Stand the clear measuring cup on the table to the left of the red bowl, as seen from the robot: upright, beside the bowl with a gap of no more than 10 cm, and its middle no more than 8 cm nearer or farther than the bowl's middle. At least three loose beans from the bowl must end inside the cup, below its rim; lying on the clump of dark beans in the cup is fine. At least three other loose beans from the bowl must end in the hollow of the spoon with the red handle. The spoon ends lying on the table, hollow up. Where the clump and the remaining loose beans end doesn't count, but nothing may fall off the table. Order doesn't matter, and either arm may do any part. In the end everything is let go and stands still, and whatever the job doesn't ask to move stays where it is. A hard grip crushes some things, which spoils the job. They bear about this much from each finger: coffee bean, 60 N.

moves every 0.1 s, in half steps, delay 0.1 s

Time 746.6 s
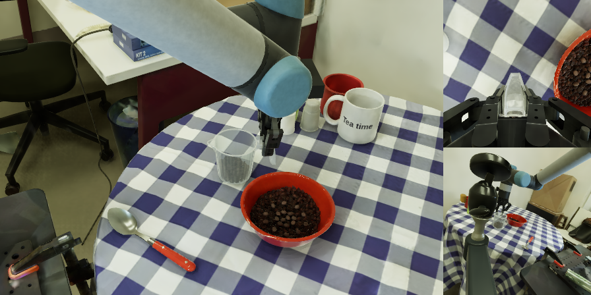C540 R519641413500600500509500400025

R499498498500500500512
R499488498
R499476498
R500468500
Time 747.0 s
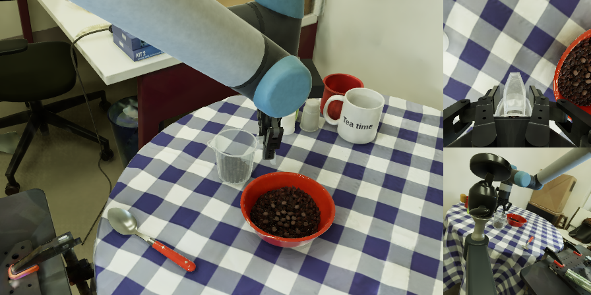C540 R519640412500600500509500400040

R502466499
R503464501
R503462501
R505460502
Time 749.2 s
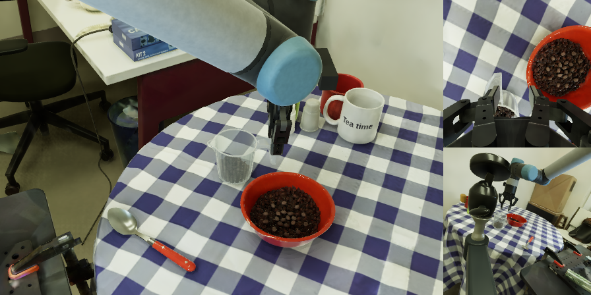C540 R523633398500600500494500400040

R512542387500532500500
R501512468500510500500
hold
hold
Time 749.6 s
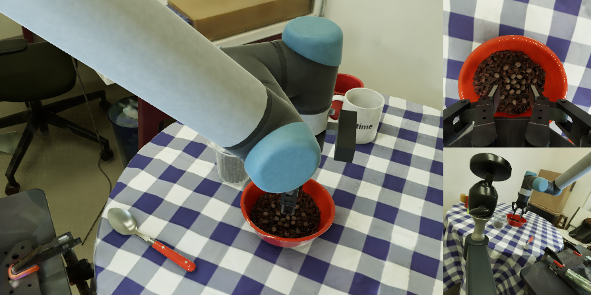C540 R526640378500600500474500403040

R496502499
R496502499
hold
hold
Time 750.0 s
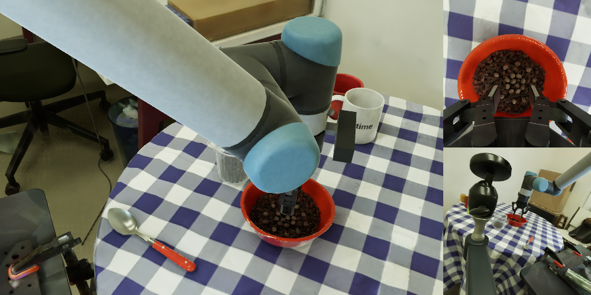C540 R526640378500600500474500403040

hold
R500512500500502500500
R502522499500506500500
R501532497500508500500
R499534498499510503500
R499534498499510503500
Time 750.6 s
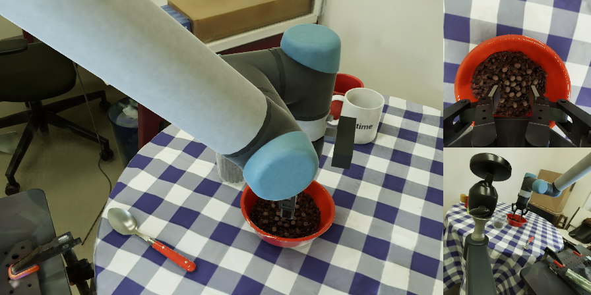C540 R526644378501600500471500404040

R499534498499510503500
R499530498
R497530499
R497524499
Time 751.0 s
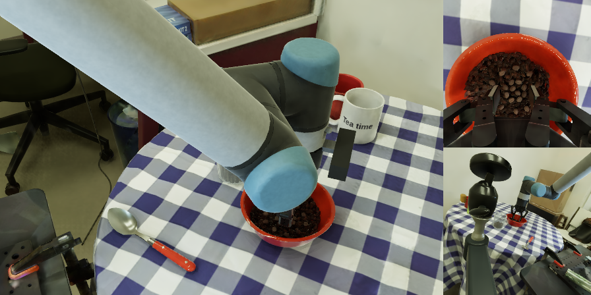C540 R527648377500600500466500406040

R497522499
R497514499500500500460
R497512499500500500460
R497508499500500500461
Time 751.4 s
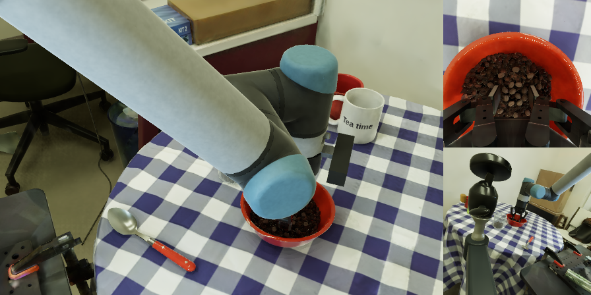C540 R527651377501600500466500406024

R497506499499500503476
R497506499499500503491
R497506499499500503490
R500506500500500500491
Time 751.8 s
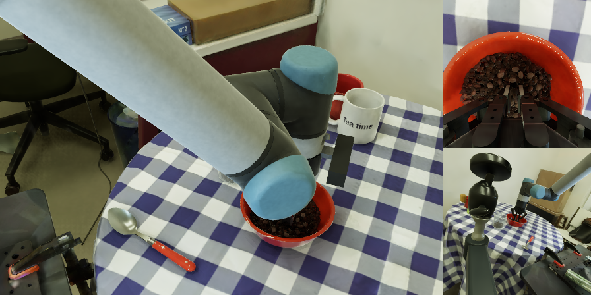C540 R526651377500600500466500406010

R499504498
hold
hold
hold
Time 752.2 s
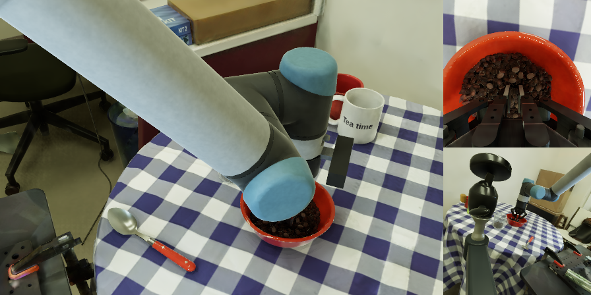C540 R526651377500600500466500406010

R500490500
R500480500
R500472500
R503468501
R505466502
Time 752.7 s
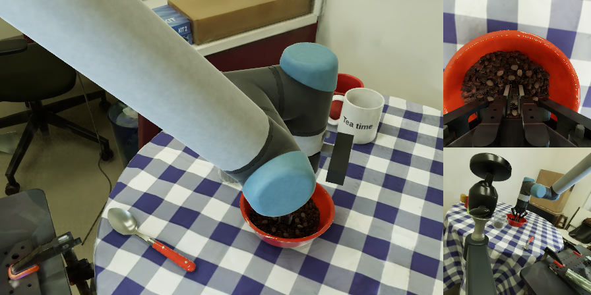C540 R526649377499600500466499406010

R507464502
R507462502
R507460502
R507470502
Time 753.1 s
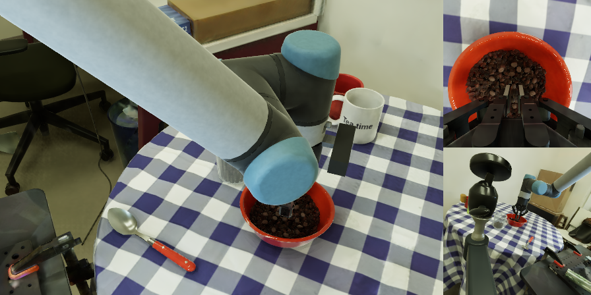C540 R525644377499600500466499406010

R507482502
R507490502
R507490502
R505490502
R505490502
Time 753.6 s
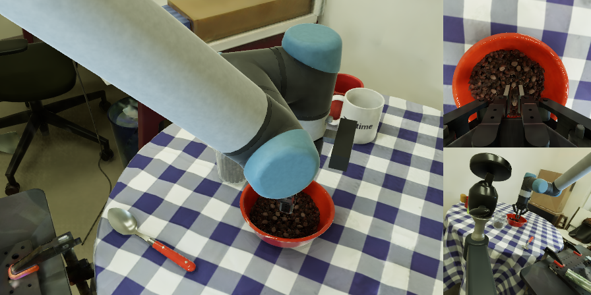C540 R526642377499600500466499406010

R505492502
R503496501
hold
hold
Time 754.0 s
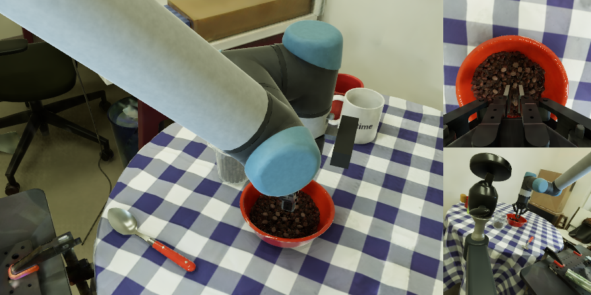C540 R526642377500600500466500406009

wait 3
R479480546
R422434643
R361394721
R393420661
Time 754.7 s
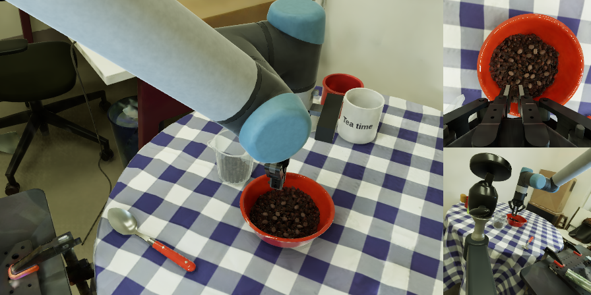C540 R518635392500600500466500406009

R421446603
R471478538
R477484530
hold
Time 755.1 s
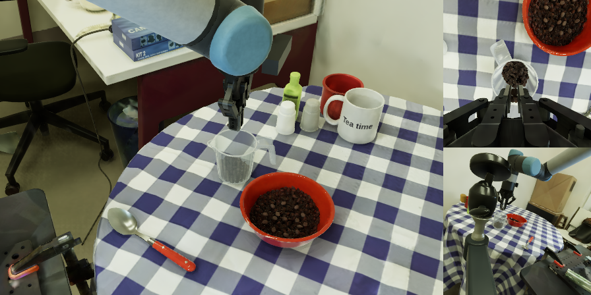C540 R504625411500600500466500406009

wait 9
R500512500
R500522500
R500532500
R497534499
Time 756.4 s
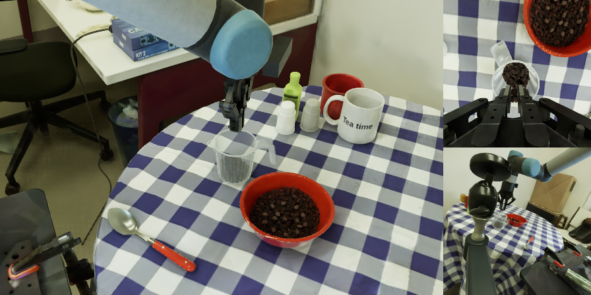C540 R505627411500600500466500406009

R495536498
R494536496
R495538498
R495538498
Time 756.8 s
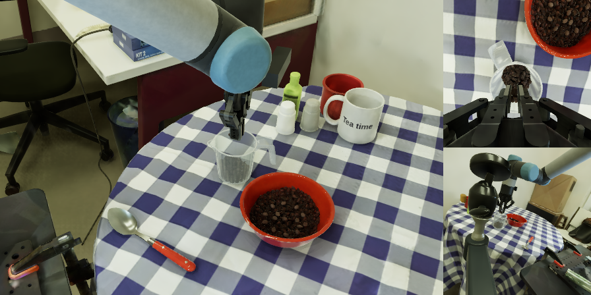C540 R505632411501600500466500406009

R495538498
R494538496
R495538498
R495536498
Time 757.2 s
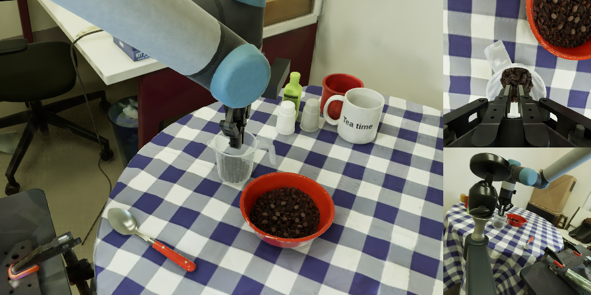C540 R505637412501600500466500406009

R495528498
R494520496499500503514
R494514496499500503513
R492502496499500503513
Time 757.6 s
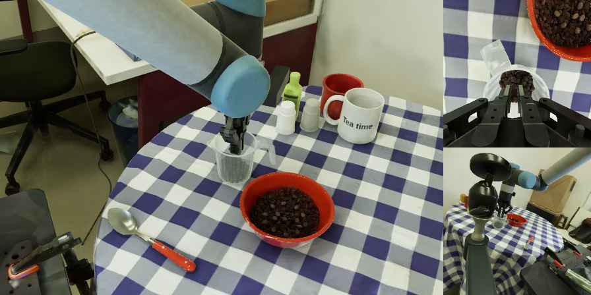C540 R505640412500600500466500406014

R495490498
R495482498
R497478499
R497474499
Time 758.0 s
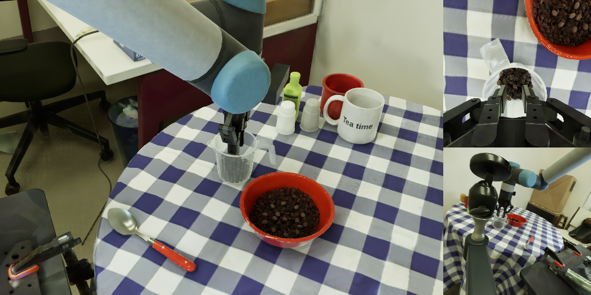C540 R504638411499600500466500406023

R500472500
R500472500502500499524
R500472500502500499524
R500482500500500500523
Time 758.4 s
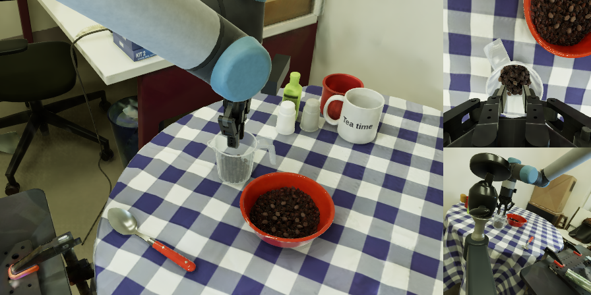C540 R504633411500600500466500406030

R499492498500500500510
hold
hold
hold
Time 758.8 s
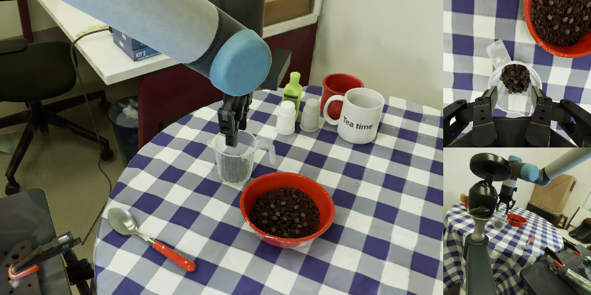C540 R504632411500600500466500406046

hold
R499502498498498501500
R504502492498494501500
R508500486500486500500
R514502480500478500500
R518500472500470500500
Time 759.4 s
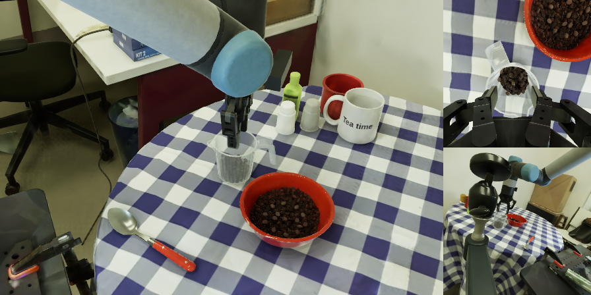C540 R505632410500600500471500404046

R522502466500466500500
R524502461500462500500
R527502458500458500500
R528500454500454500500
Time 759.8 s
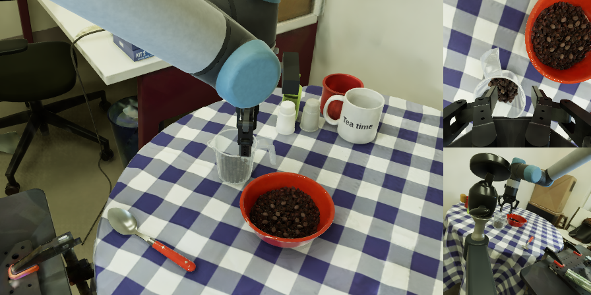C540 R509632404500600500493500400046

R526500450500450500500
R526500448500450500500
R526500448500450500500
R526500450500452500500
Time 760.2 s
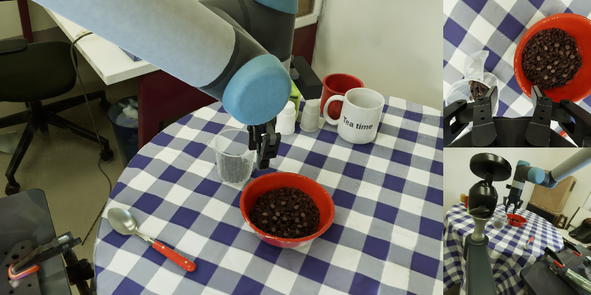C540 R514632395500600500524500403046

R523500451500452500500
R521500452500454500500
R520500455500458500500
R517500460500462500500
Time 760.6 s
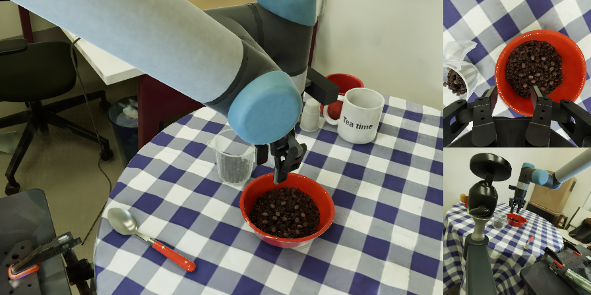C540 R519632386500600500552500415046

R513500465500468500500
R511500471500472500500
R509500478500480500500
R505500485500488500500
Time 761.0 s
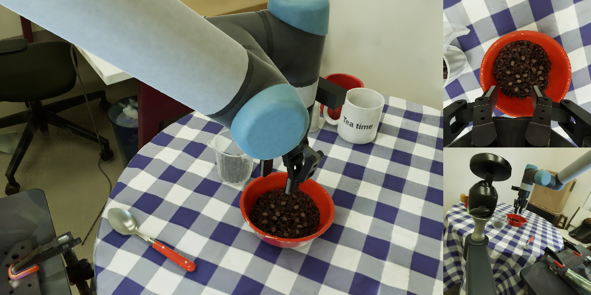C540 R521632380500600500568500427046

R500500494
hold
hold
hold
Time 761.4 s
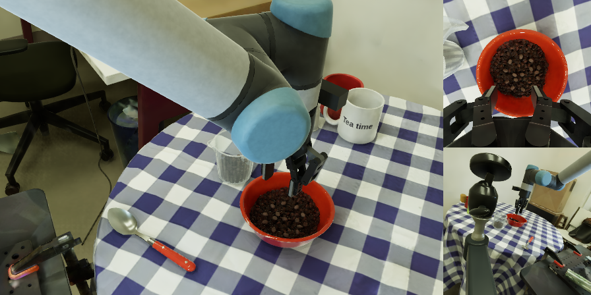C540 R522632379500600500571500429046

hold
R500512500
R500522500
R500532500
R497534499
R497536499
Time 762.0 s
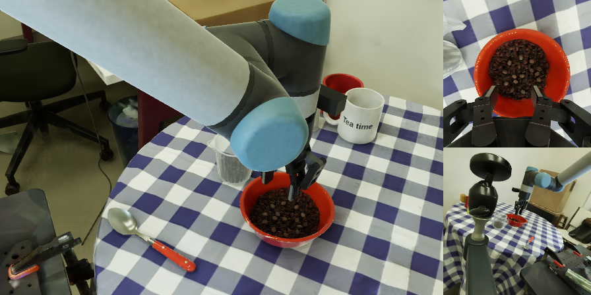C540 R522635379500600500571500429046

R497536499
R500536500
R498538501
R497538499
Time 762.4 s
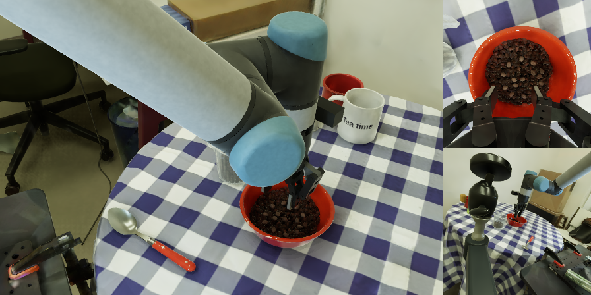C540 R522640379500600500571500429046

R497538499
R497536499
R497538499
R496534499
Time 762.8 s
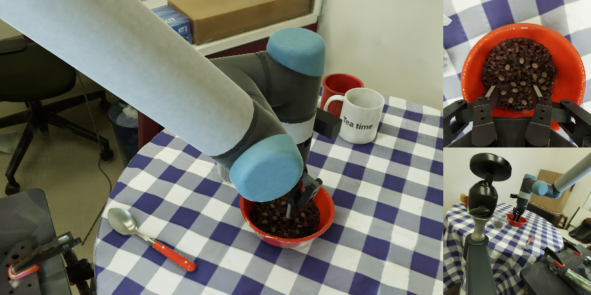C540 R522646379500600500571500429046

R497532499
R497526499
R497522499
R496514499500500500460
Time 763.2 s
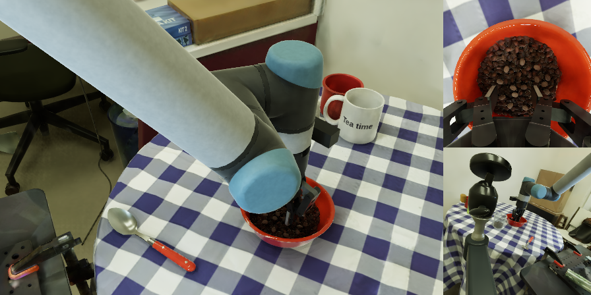C540 R522650379500600500571500429046

R496510499500500500460
R498508501501500502460
R498506501499500503471
R498506501499500503486
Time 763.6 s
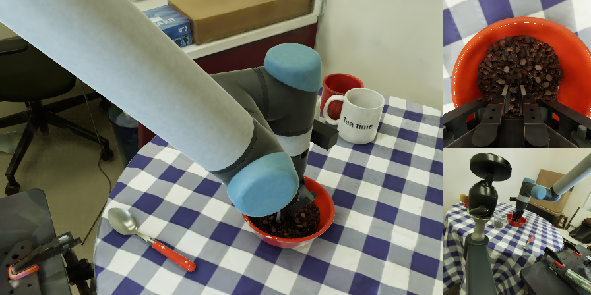C540 R522651379500600500571500429012

R498506501500500500491
R500504500500500500491
R500504500500500500491
hold
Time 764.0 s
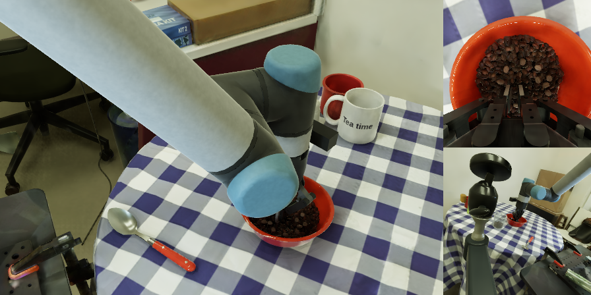C540 R522651379500600500571500429009

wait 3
R500488500
R500478500
R500468500
R503464501
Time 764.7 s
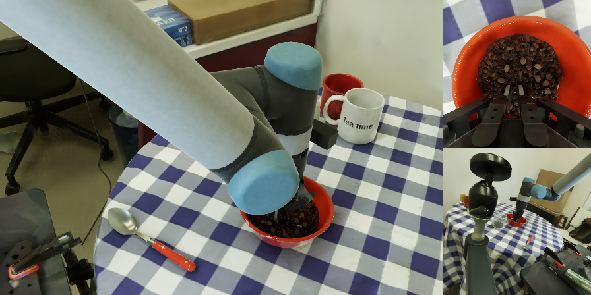C540 R521649379499600500571500429009

R504462501
R505462502
R505462502
R504460501
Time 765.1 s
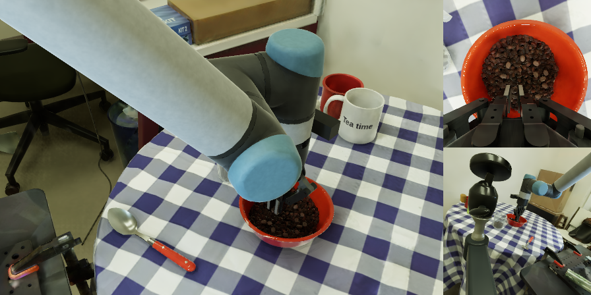C540 R521644379499600500571500429009

R504458501
R504458501
R505470502
R505482502
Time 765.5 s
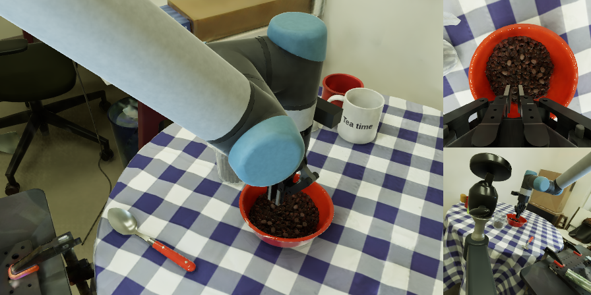C540 R521639379499600500571500429009

R504490501
R504492501
R503494501
hold
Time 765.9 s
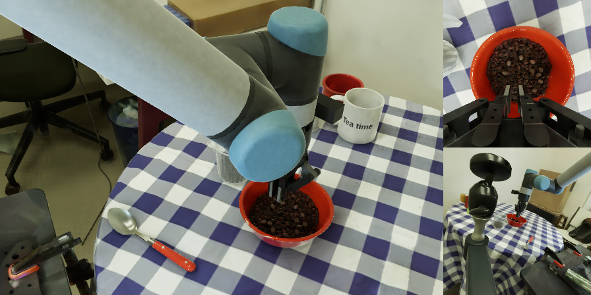C540 R521638379500600500571500429009

hold
hold
hold
hold
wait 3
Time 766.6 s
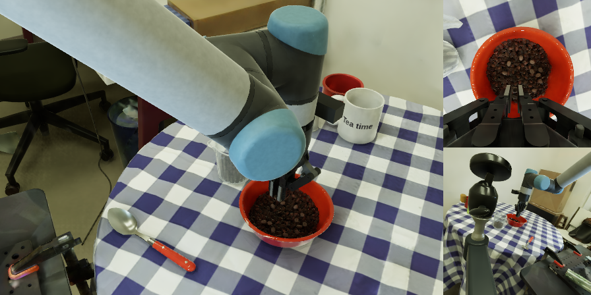C540 R522637379500600500571500429009

hold
R485500501
R447502507
R392506512
R338512512
R302514506
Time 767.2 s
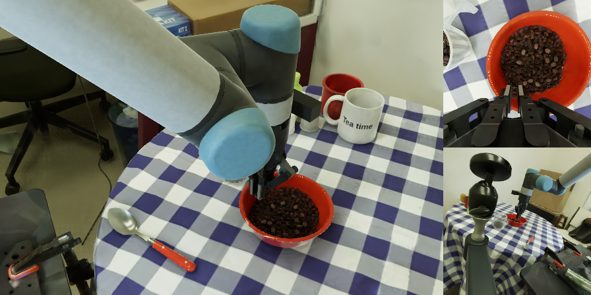C540 R509638380500600500571500429008

R285518495
R286518485
R304520476
R342518475
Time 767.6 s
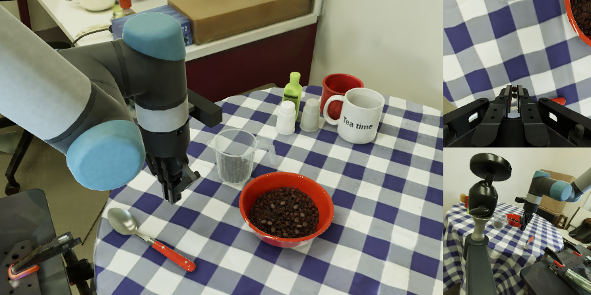C540 R472641379500600500571500429008

R397514480
R454508489
R485504495
R495502498
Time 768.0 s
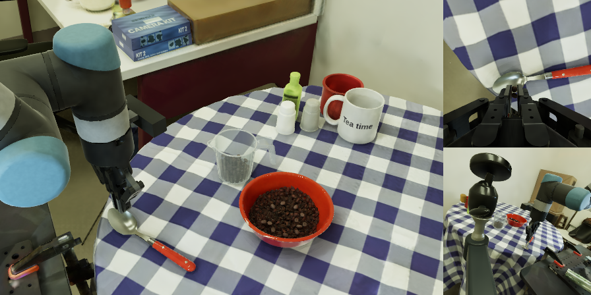C540 R455642377501600500571500429008

R495504498
R495504498
R497504497
R497502497
R497502497
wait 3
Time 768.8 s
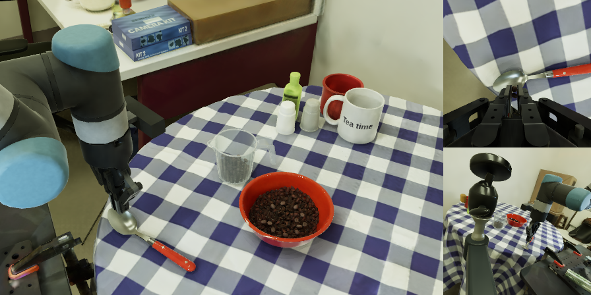C540 R454643376500600500571500429008

hold
R501510502
R502520506
R500528506
R500530506
R499526503
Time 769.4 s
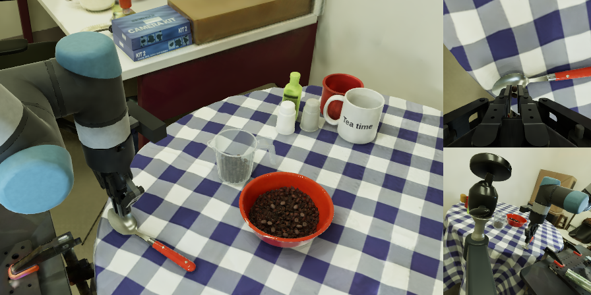C540 R455646377500600500571500429008

R499524503
R498516501
R500514500
R500508500500500500514
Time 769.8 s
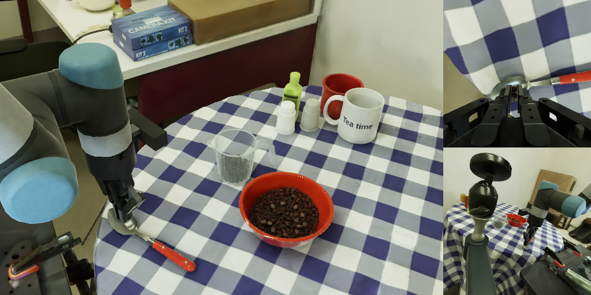C540 R455650377500600500571500429008

R500506500500500500509
R498492501500500500509
R498482501
R500472500
